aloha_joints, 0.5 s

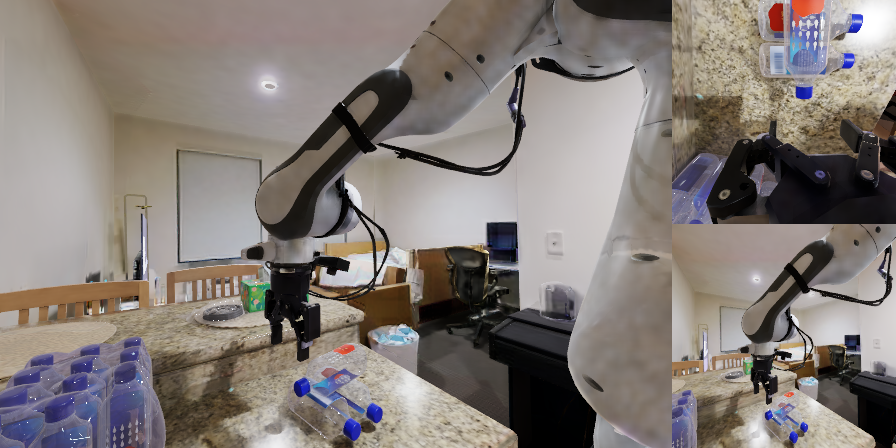R joints -9 -12 22 -139 5 132 -81, 466 106 174, 7 0 -100, -100 -1 -7, 80. Camera 32 397 400, 72 -70 2, -70 -72 -2
[-0.158, -0.207, 0.376, -2.428, 0.095, 2.296, -1.415, 0.92]

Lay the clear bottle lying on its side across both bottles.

[-0.159, -0.219, 0.376, -2.428, 0.094, 2.283, -1.405, 0.91]
